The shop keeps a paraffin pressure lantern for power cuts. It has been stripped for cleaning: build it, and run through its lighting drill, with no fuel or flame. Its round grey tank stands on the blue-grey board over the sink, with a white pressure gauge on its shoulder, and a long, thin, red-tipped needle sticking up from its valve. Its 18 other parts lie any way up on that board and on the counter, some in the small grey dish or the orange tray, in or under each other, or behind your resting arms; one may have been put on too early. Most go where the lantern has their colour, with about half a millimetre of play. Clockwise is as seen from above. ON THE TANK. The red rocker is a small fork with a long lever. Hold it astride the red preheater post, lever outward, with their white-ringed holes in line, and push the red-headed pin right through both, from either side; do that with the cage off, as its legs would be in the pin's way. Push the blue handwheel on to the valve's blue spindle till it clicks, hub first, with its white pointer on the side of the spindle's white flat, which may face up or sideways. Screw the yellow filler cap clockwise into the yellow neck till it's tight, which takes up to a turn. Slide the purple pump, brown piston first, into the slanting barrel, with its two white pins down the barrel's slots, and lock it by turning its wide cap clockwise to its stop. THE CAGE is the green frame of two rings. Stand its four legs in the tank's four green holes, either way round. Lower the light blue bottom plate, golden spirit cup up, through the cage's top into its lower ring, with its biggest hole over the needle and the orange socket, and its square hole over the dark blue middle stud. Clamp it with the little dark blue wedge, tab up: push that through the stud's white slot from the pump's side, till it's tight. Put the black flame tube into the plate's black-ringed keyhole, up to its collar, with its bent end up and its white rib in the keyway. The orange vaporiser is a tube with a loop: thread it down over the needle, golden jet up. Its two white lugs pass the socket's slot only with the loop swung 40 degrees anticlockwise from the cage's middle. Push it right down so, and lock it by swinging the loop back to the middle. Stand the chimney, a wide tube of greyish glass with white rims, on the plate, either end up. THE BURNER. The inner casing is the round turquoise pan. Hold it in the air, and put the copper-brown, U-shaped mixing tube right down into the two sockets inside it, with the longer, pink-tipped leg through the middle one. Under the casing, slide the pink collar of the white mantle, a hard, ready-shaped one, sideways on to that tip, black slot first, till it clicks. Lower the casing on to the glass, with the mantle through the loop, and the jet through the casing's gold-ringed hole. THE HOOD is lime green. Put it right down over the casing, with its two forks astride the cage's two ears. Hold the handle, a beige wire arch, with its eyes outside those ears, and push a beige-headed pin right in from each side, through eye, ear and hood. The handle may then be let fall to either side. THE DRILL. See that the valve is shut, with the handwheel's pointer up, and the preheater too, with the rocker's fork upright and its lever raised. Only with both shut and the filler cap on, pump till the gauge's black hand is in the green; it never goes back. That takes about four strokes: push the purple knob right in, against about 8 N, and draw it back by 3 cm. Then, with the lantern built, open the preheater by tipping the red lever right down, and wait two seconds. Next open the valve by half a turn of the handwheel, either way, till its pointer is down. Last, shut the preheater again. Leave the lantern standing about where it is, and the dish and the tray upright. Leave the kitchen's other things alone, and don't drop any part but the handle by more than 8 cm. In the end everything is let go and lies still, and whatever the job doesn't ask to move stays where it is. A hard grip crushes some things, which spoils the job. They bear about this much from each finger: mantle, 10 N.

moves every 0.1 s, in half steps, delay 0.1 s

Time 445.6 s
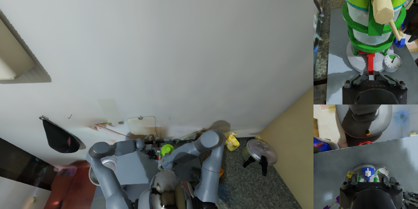C546 R511797330501599515401499515055e571655327 L494812358553584490484499401014e396691324

L500512500
L500510500
L498508501
L498508501
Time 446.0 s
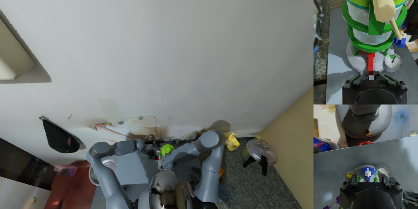C546 R511797330501599515401499515055e571656328 L494812358554584490483499401014e396692324

L498506501
L498506501
L498506501
L498506501
L498506501
L498506501
L498506501
L498506501
L498506501
L498506501
R501516502 L498506501
R499530504 L498506501
R503530503 L498506501
R503524503e509538522 L498506501
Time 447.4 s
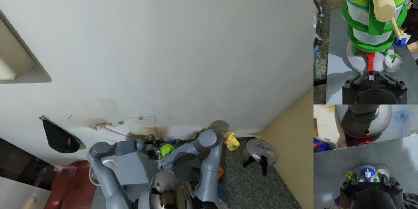C546 R511800331501599515401498515055e570658330 L495812358554584490483499401014e396692324

R501520504e515540523 L498506501
R498518499 L498506501
R498510501 L498506501
R500508500 L498506501
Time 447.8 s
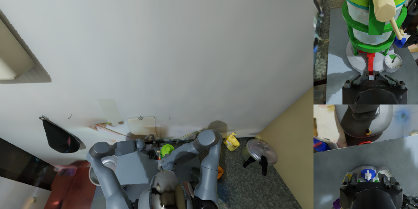C546 R511804331501599515401499515055e571664333 L495812358554584490483499401014e396692324

R502510501e512524511 L498506501
R502512501e514528512 L498506501
R500510500 L498506501
R498510501 L498506501
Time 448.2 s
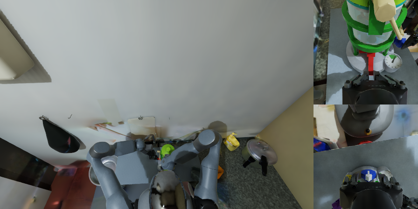C546 R511805331501599515401499515055e573667334 L495812358554584490483499401014e396692324

R501506502 L498506501
R500504500499500498472e506514505 L498506501
R500502500499500498472e507512504 L498506501
R498500501500502500481 L498506501
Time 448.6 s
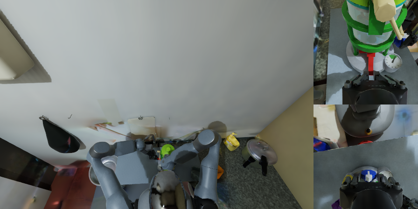C546 R511806332502599515401500515042e573669335 L495812358554584490483499401014e396692324

R500500500501502502487 L498506501
R500500500501500502487 L498506501
R500500500500500500487 L498506501
L498506501
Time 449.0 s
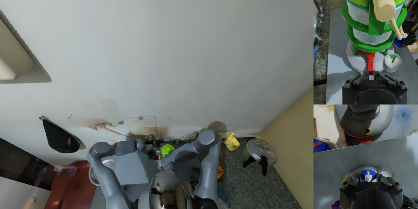C546 R511806332501599515401499515042e575670335 L495812358554584490483499401014e396692324

L498506501
L498506501
L498506501
L498506501
L498506501
L498506501
L498506501
L498506501
L498506501
L498506501
L498506501
L498506501
R498500501503500516490 L498506501
R496500501506500534490 L498506501
R498500499506500540490 L498506501
R498500499506500540490 L498506501
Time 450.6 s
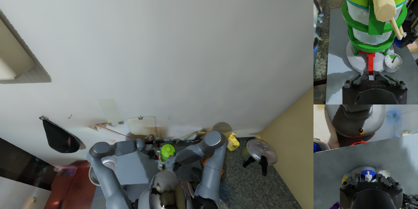C546 R511806332487598518402484515042e585671332 L495812358554584490483499401014e397692324

R498500501506500540490 L498506501
R498500501506502540490 L498506501
R498498501506502540490 L498506501
R498498501506502540490 L498506501
